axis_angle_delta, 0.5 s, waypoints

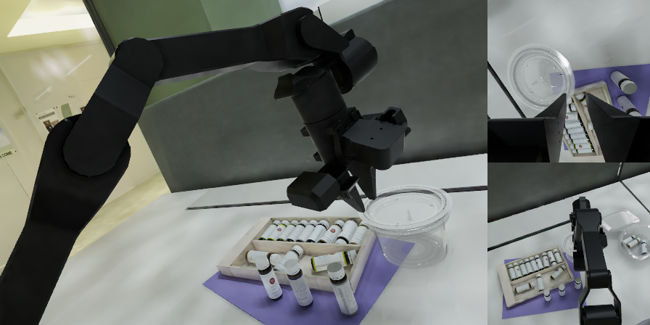R 471 -194 140, 16 -7 -99, -90 40 -17, 24. Camera 74 -336 359, 75 61 -25, 51 -78 -37

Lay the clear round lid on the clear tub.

position: -3.5 1.5 3.6; rotation: 0.18 0.98 0.12 1.2
